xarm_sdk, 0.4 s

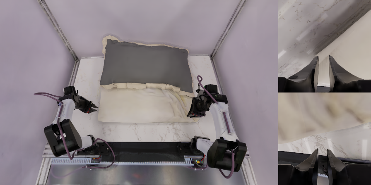R 180 -279 120, 23 27 -93, -17 -93 -31, 14. L 241 318 84, 33 -22 -92, 78 -49 39, 15. Camera -141 -14 977, 49 4 -87, 1 -100 -4
right.set_servo_cartesian([180.3, -278.7, 119.5, -161.6, -9.9, -13.8])
right.set_gripper_position(140)
left.set_servo_cartesian([241.4, 317.8, 84.0, 156.9, 0.6, 57.8])
left.set_gripper_position(152)

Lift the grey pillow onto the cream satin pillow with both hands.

right.set_servo_cartesian([246.5, -310.4, 139.0, -149.1, -12.7, -19.5])
right.set_gripper_position(242)
left.set_servo_cartesian([298.8, 337.4, 114.7, 143.5, -1.1, 55.1])
left.set_gripper_position(245)
